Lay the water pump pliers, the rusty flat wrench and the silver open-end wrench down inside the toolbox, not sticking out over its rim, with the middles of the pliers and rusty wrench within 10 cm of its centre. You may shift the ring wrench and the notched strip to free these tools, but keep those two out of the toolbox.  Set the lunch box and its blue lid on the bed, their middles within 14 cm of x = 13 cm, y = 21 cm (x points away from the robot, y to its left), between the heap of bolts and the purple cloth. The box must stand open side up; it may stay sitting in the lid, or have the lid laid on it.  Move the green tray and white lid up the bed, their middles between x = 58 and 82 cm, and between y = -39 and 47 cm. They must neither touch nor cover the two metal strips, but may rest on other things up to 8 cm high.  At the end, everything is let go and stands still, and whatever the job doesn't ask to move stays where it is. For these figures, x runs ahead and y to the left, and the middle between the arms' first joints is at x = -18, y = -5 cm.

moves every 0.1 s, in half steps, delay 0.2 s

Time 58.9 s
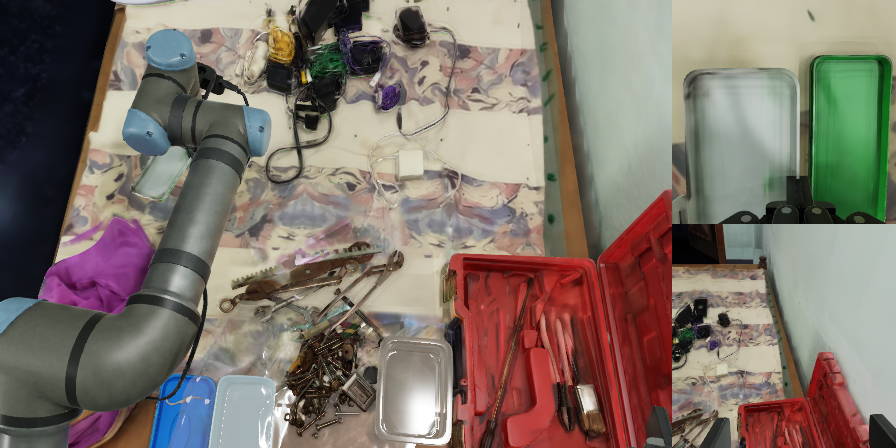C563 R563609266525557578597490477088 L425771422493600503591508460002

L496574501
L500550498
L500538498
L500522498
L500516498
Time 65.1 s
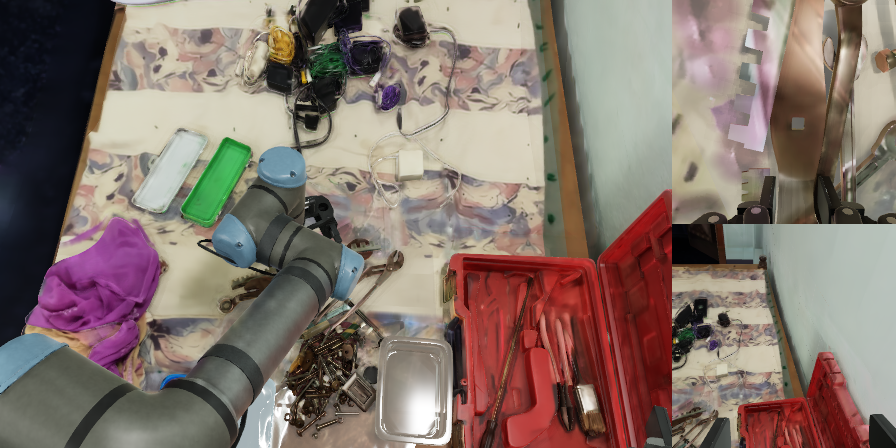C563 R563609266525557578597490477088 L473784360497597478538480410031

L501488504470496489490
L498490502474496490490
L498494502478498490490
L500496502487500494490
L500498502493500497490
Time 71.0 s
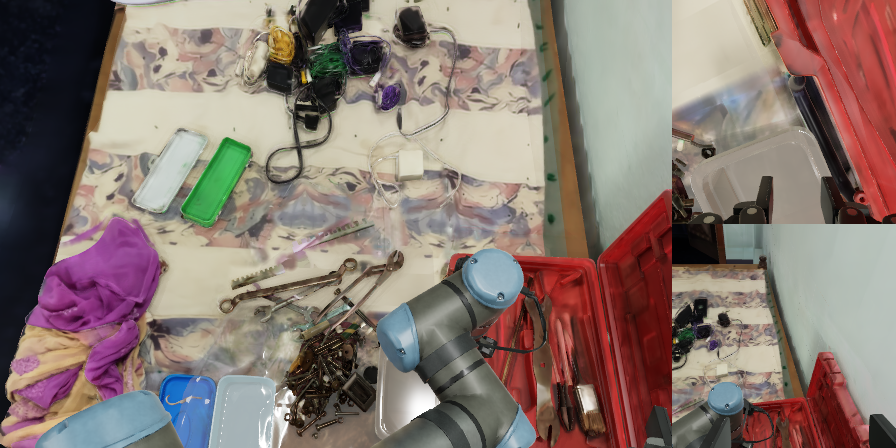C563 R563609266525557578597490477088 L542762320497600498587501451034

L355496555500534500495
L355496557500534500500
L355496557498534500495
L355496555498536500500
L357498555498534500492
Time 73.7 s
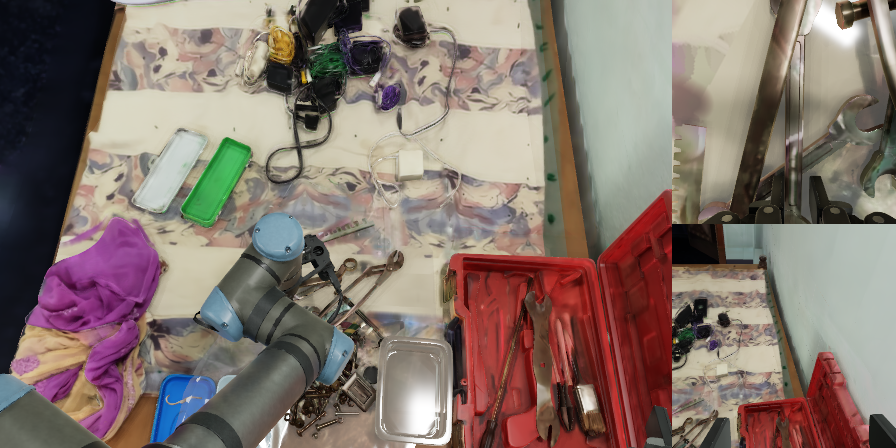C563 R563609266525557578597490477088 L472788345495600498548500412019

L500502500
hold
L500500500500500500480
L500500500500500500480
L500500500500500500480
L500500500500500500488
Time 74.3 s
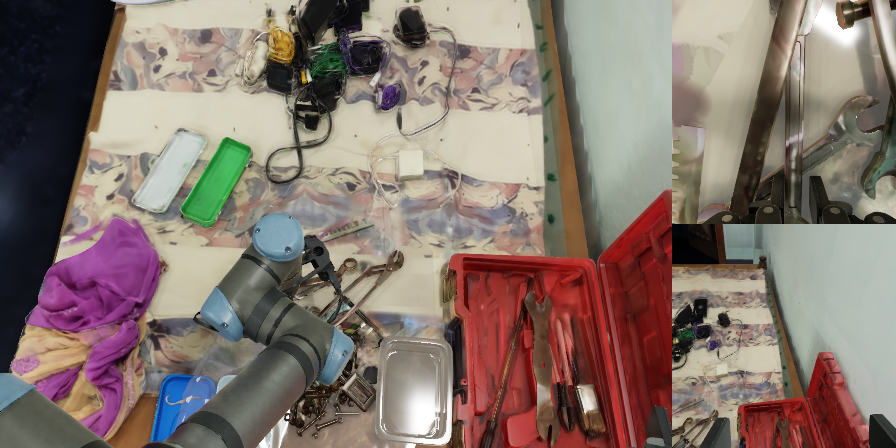C563 R563609266525557578597490477088 L472789345495600498548500412016

L500496500494500501488
L500490498486500502488
L500486500480498503490
L500484500478498504490
L500484500478496504490
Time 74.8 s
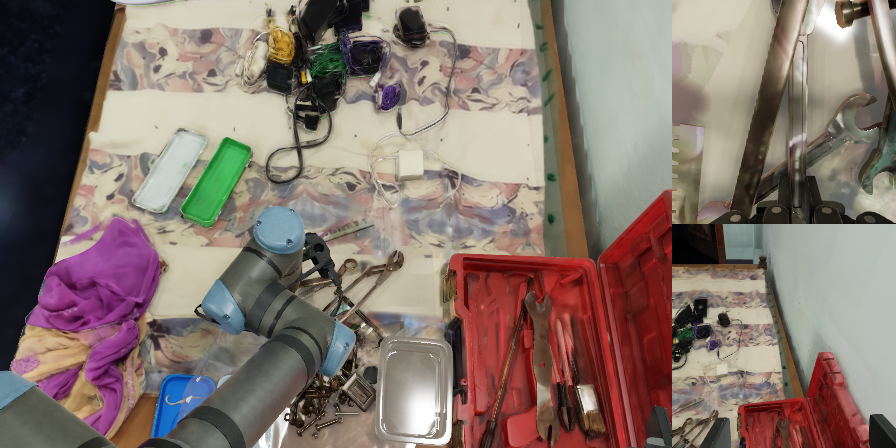C563 R563609266525557578597490477088 L472787345494599491548495413012

L500484498478498504490
L497484496478498504490
L497484496478498504490
L490484488486498502490
L482486479494498501490
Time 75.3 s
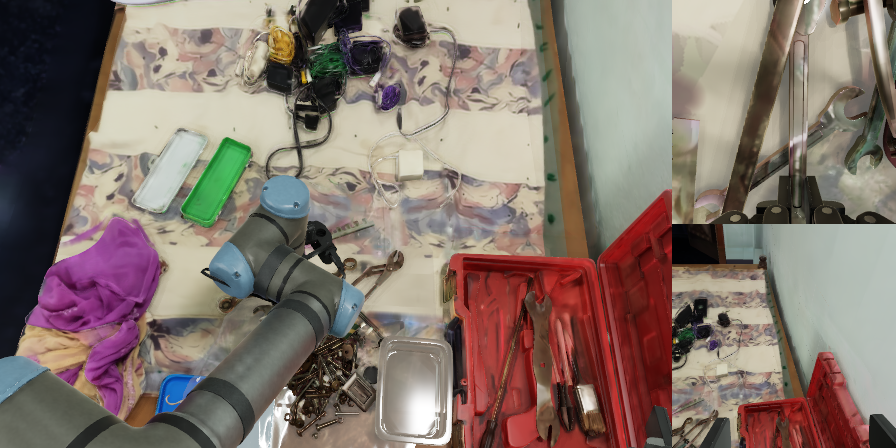C563 R563609266525557578597490477088 L471783344491596473550481416012

L480476475
L486462480
L494456487
L496458490
L500474498
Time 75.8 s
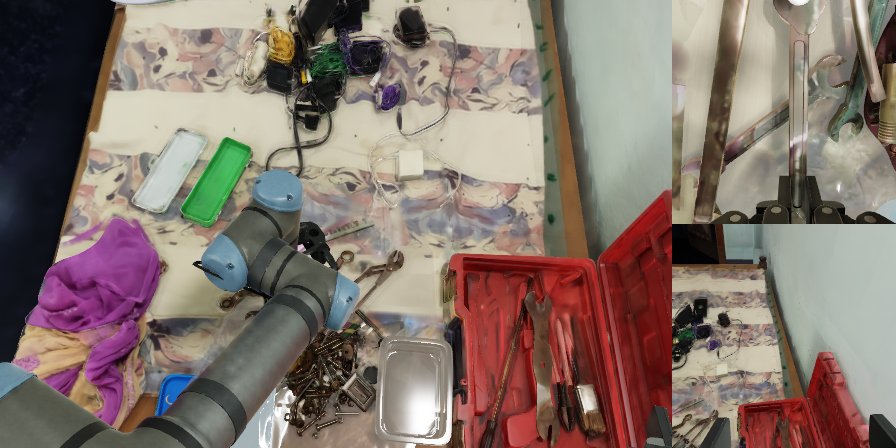C563 R563609266525557578597490477088 L468779340491595471551479417012

L502484500
L502496502
L502496502
L502496502
L502496502
L502496502
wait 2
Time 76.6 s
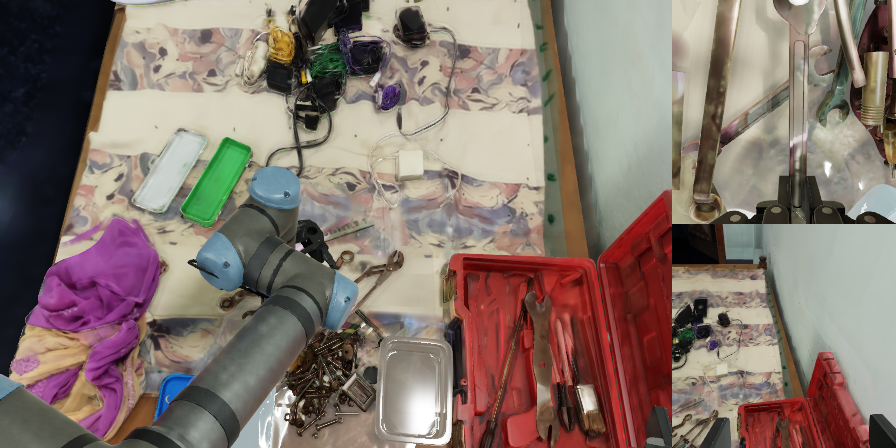C563 R563609266525557578597490477088 L468775339491595471551479417012

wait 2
L502484500
L502468500
L526442496502496502490
L549428492504490501490
L599440485508478501490
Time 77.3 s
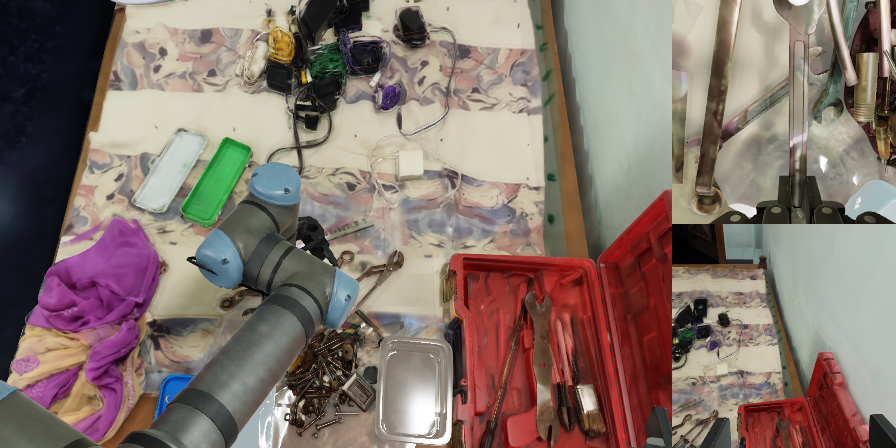C563 R563609266525557578597490477088 L469770339491595471551480417012

L627464481510472500490
L652490476512468502490
L652496476512468502490
L652504476512466502490
L652504476512466502490
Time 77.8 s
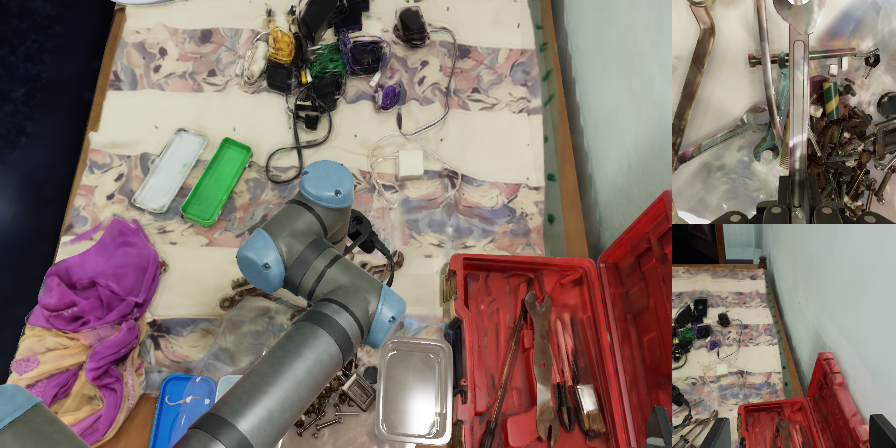C563 R563609266525557578597490477088 L493761335495597477566486426012

L652506476512466502490
L652506476512468502490
L650506477512468502490
L653504478512468502490
L653506478512466502490
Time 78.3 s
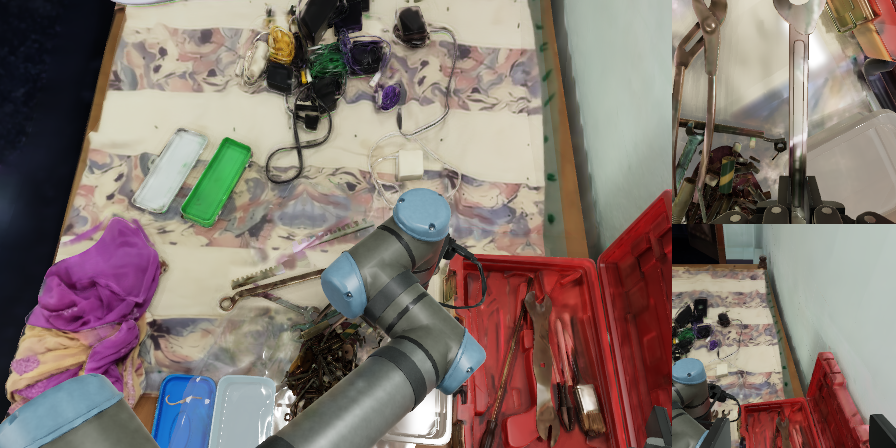C563 R563609266525557578597490477088 L528761330499599486583493445012

L653506478514466502490
L648520477514466502490
L646532477512468502490
L599572485507478503490
L554600493504488501490
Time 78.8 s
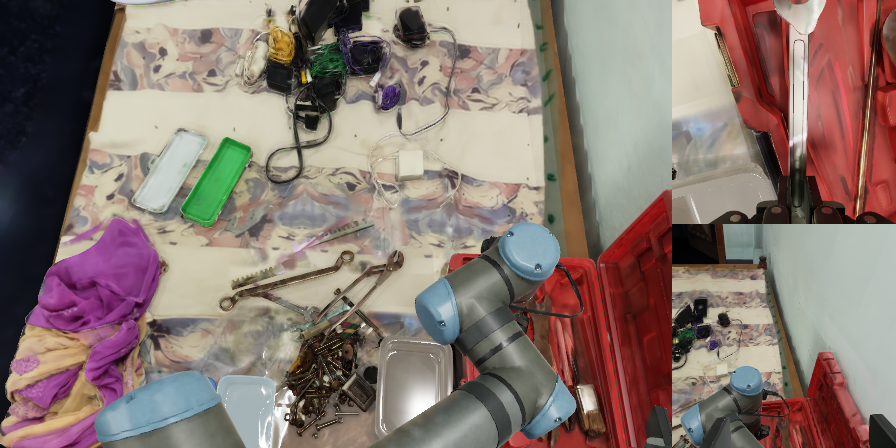C563 R563609266525557578597490477088 L563762325500600497595499468012

L510604498
L504586497
L498556500
L498542500
L498522500
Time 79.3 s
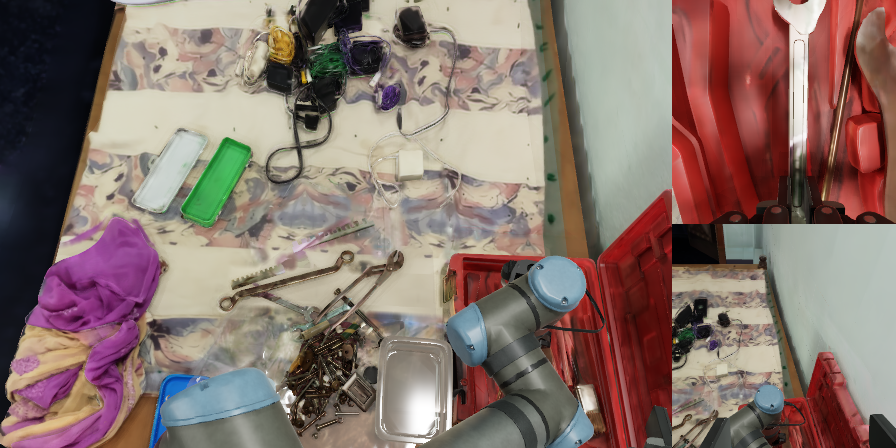C563 R563609266525557578597490477088 L573779323501600500597499476012

L496516499
L496510499500500502514
L496508499500500502509
L498506500500500502509
L498506500
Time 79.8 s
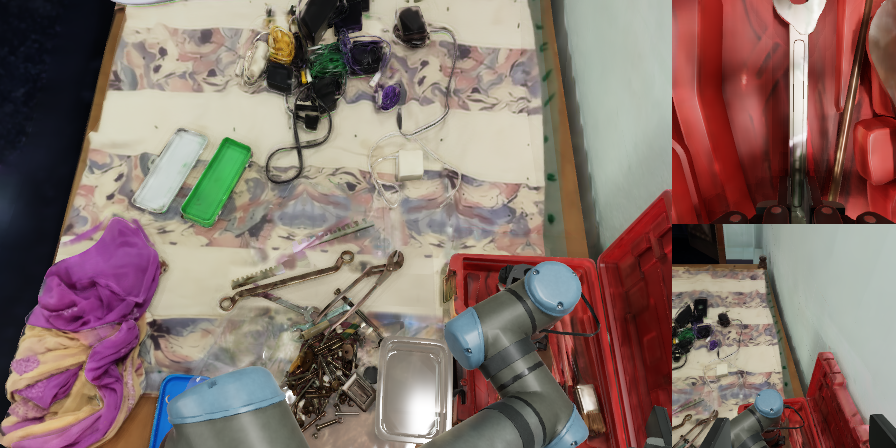C563 R563609266525557578597490477088 L573782323500600500597500476015

L498506500
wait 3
L500488500
L500472500
L496440503
L495414505500502498500
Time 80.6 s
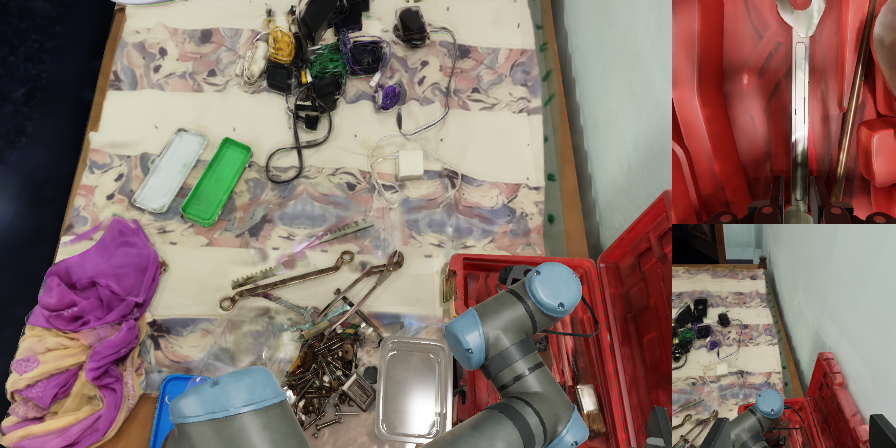C563 R563609266525557578597490477088 L573783323499600500597501476020

L465400520500510498500
L437400533500518498500
L401428547500526498511
L385458554500528500511
L372486560500530500517
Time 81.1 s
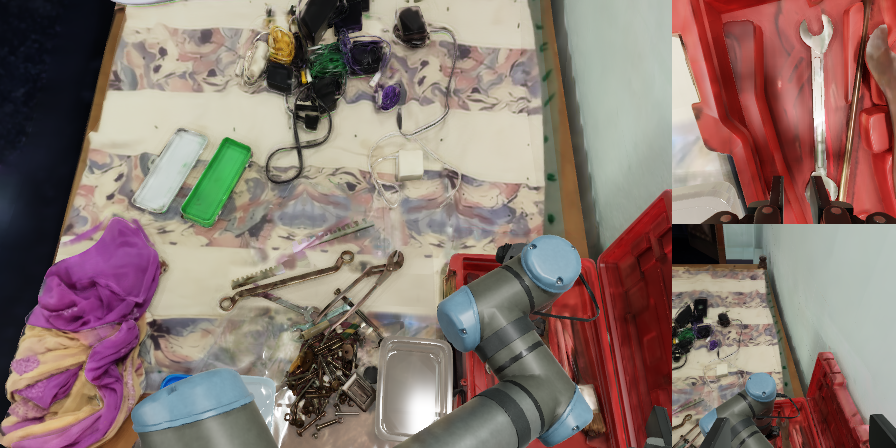C563 R563609266525557578597490477088 L565765327499600499595500469021

L375490562502530500508
L372494560502532498513
L374494560502532498507
L374496560500532498517
L376498560500530500511
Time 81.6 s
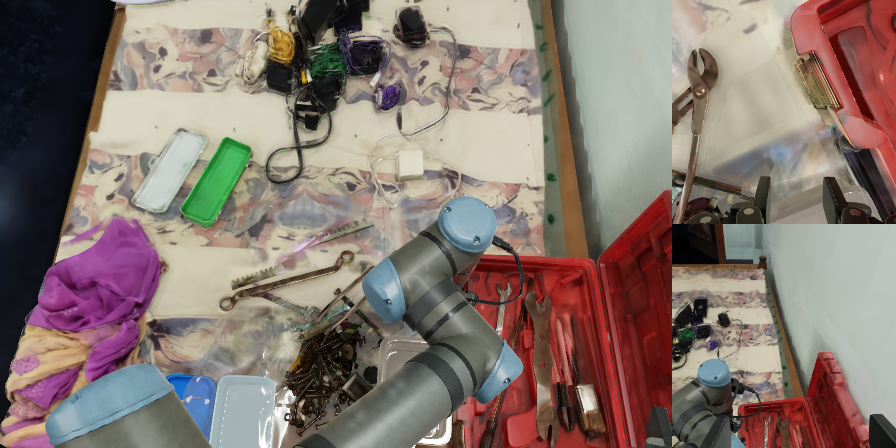C563 R563609266525557578597490477088 L537763340499600500585500447041

L393508553500526500510
L412518543502522500500
L447526525502514500500
L470530513500508500500
L493518505
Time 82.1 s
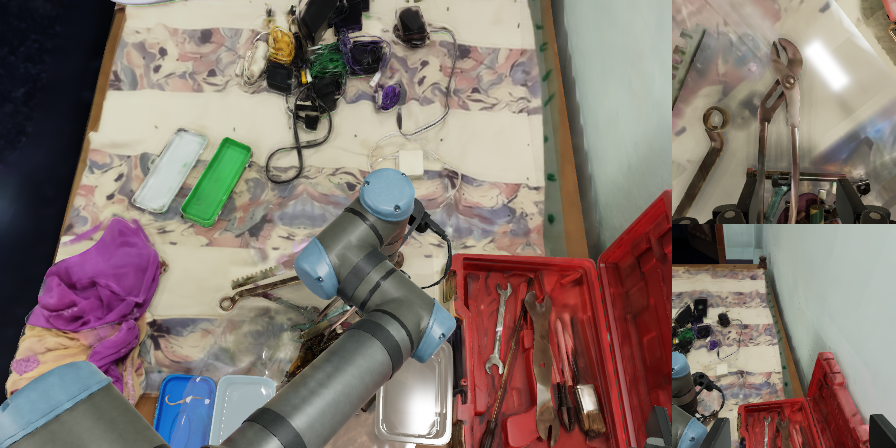C563 R563609266525557578597490477088 L513765351499600500572500431055

L496510503
hold
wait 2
L500514500
L500530500
L498562498
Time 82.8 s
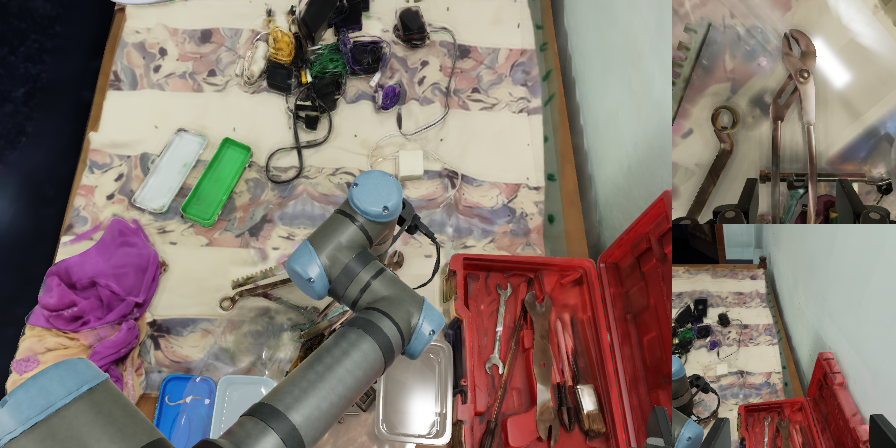C563 R563609266525557578597490477088 L511769352499600500571500429054

L498580498
L498582498
L498570498
L498548498
L498534498
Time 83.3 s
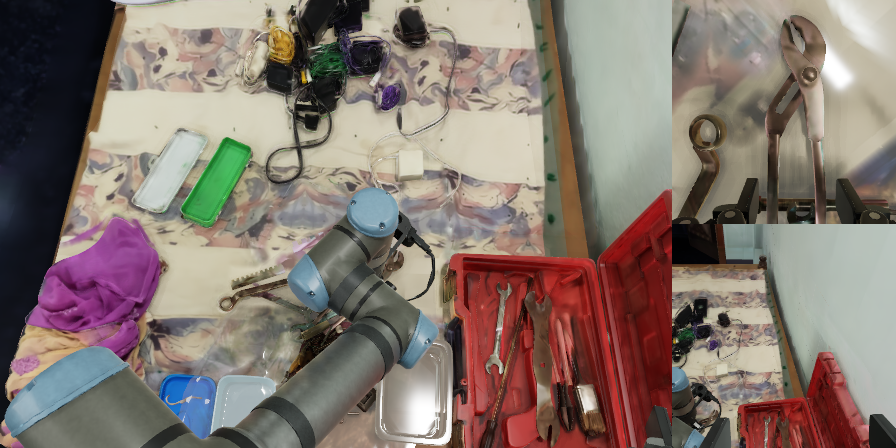C563 R563609266525557578597490477088 L511782352500600500571500429054

L500516500
L500510500
hold
hold
L500500500500498500460
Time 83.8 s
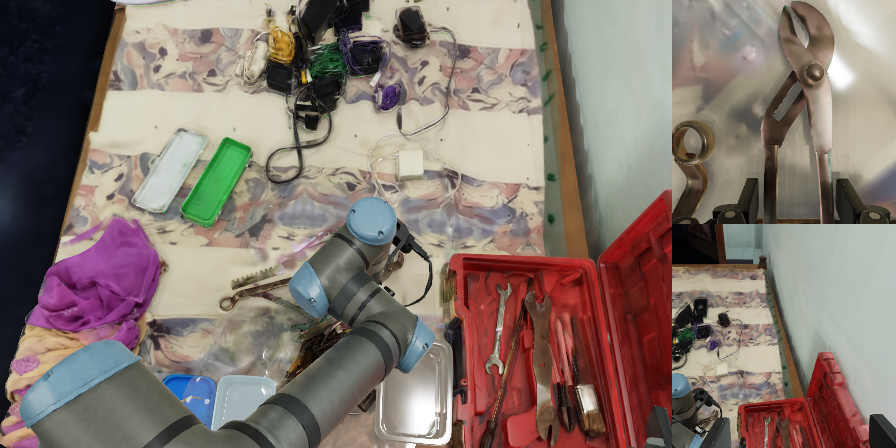C563 R563609266525557578597490477088 L510788352499600500571500429054

L500500500500498500460
L500500500500498500460
L500502500500500500460
L507498507500500500460
L516494513500500500460
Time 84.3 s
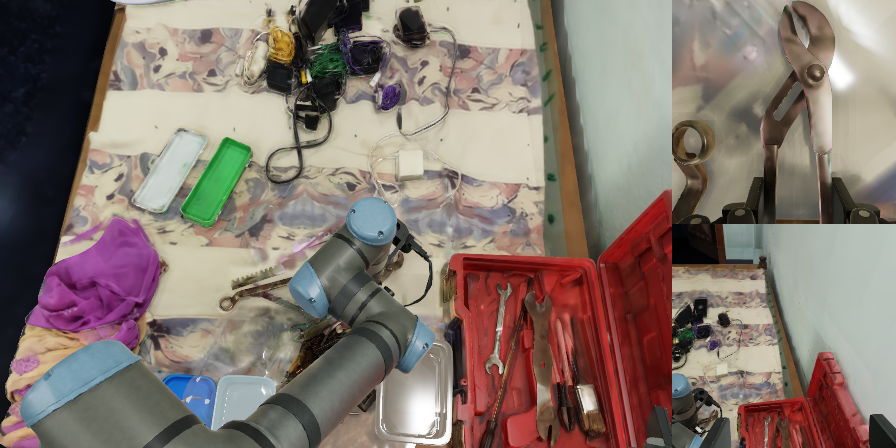C563 R563609266525557578597490477088 L510788352499600500571500430046

L523482518
L525472518
L520454513
L514440508
L509426503
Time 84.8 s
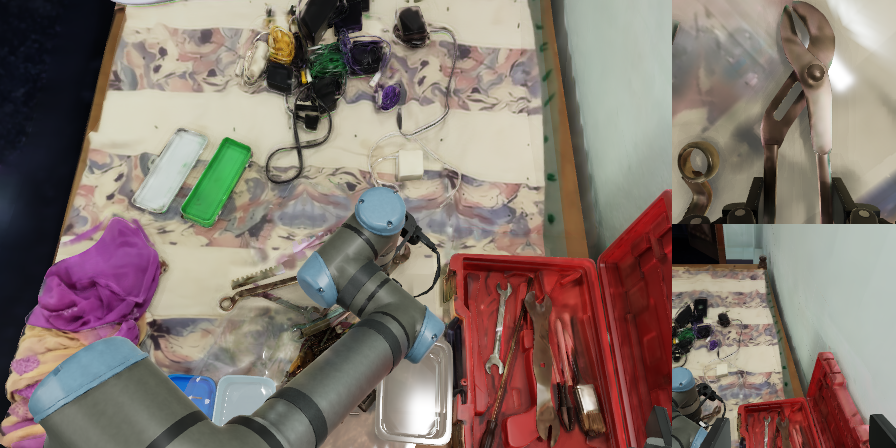C563 R563609266525557578597490477088 L514785355499600499571500430046

L509416505
L507432503
L505448503
L502474500
L502484500
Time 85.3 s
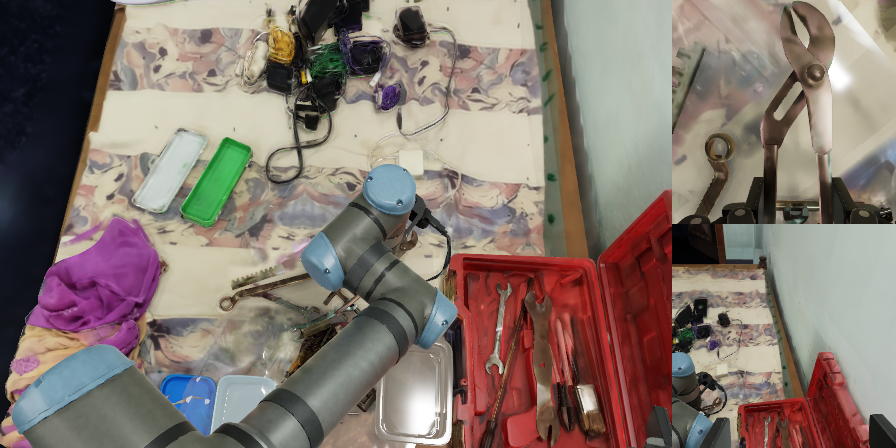C563 R563609266525557578597490477088 L516771356499600499571500430046

L502492500
L502494500
L502494500
L502494500
hold
hold
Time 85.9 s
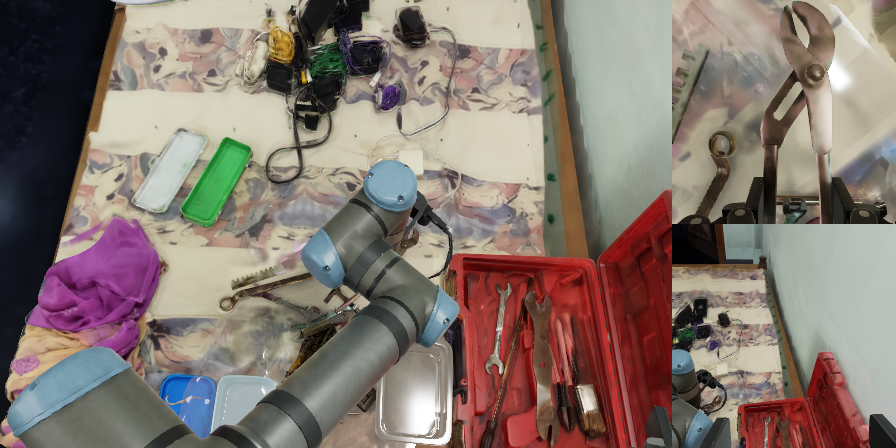C563 R563609266525557578597490477088 L516769356499600499571500430046

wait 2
L504486497
L509472494502496500490
L541466479502486500490
L567468466504478499490
L605480450504468499490
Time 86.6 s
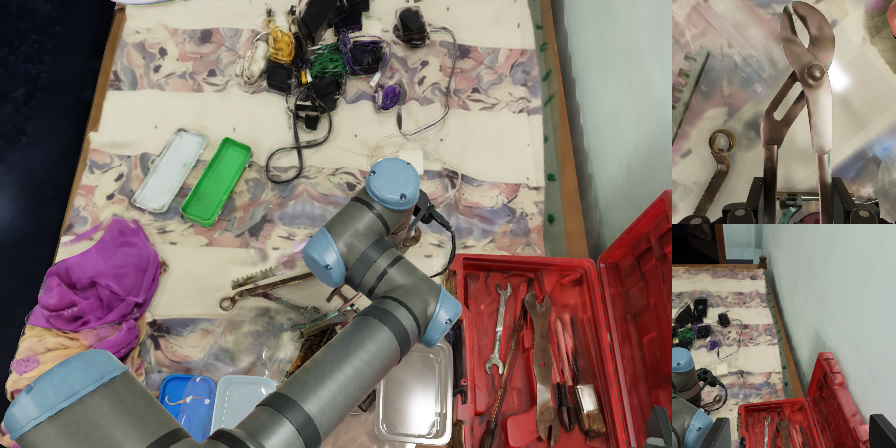C563 R563609266525557578597490477088 L517765356500600500572500431046

L620490441504462499490
L633500435504456499490
L630506431504456499490
L631506433504456499490
L633506433504456499490
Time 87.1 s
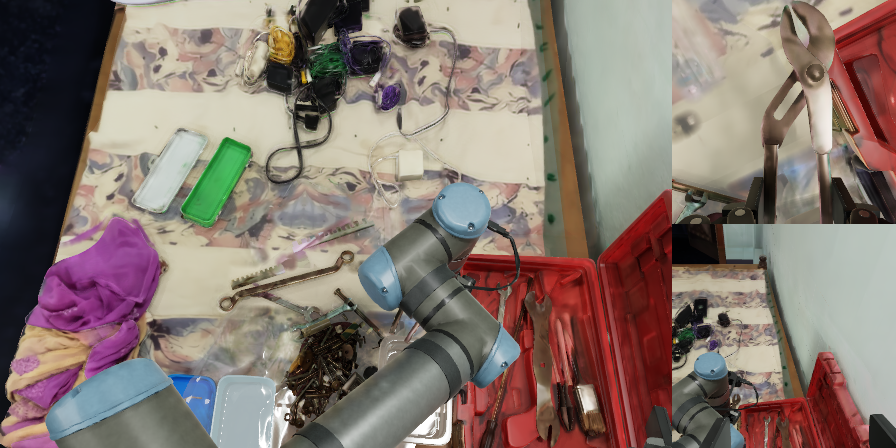C563 R563609266525557578597490477088 L542761344500600503588501453046

L629520436504458501490
L627534434504458501490
L584570457502472502490
L547596478502484500490
L508598497
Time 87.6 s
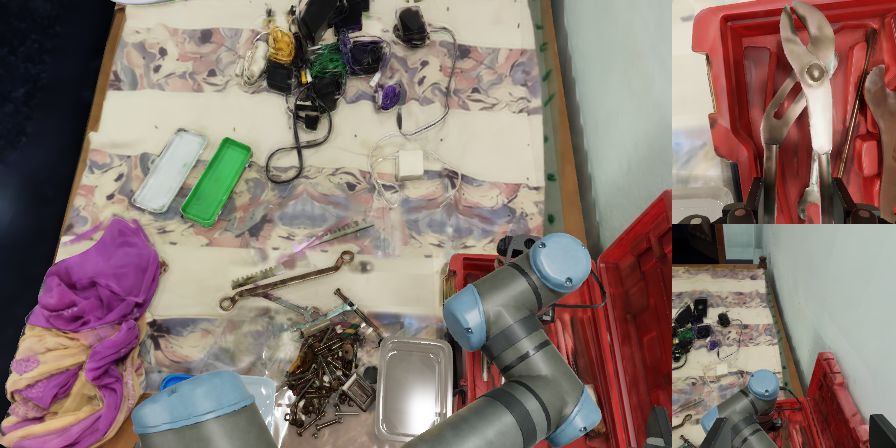C563 R563609266525557578597490477088 L571764329499600506599502485046

L502582498
L498554500
L498540500
L498522500
L496516501
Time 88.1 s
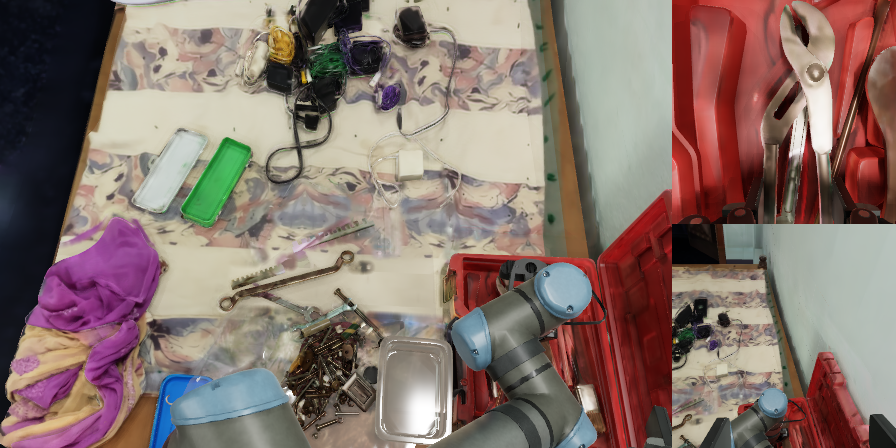C563 R563609266525557578597490477088 L575780327500600507599501489046

L498510500500500502514
L498508500500500502507
L498506500500500502507
L498506500498500500505
L498506500
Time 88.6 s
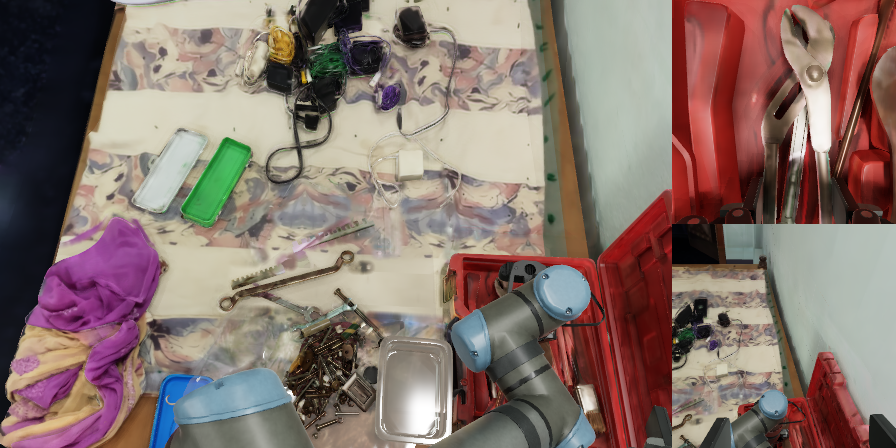C563 R563609266525557578597490477088 L575781327499600507599502489051

L498504500
hold
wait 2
L500484500
L500468500
L500430500
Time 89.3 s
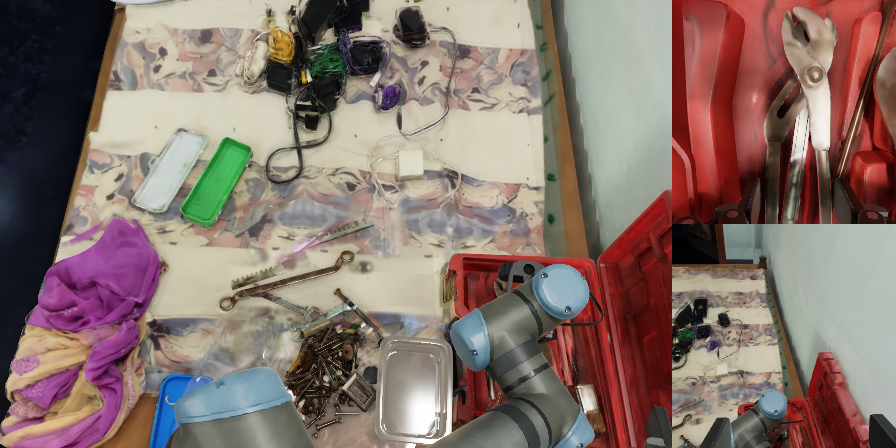C563 R563609266525557578597490477088 L575782327499600507599502489052

L500400500
L488368502502500500511
L476354502502500500511
L460362505502500500528
L454380504500500498518
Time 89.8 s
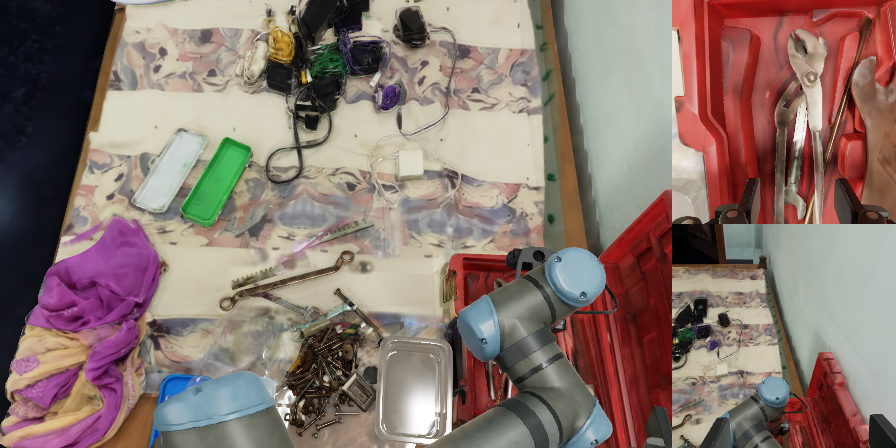C563 R563609266525557578597490477088 L573764327498600507599503489057

L460418505500500498524
L470438503500500498513
L486468500500500500507
L494482499
L502494500
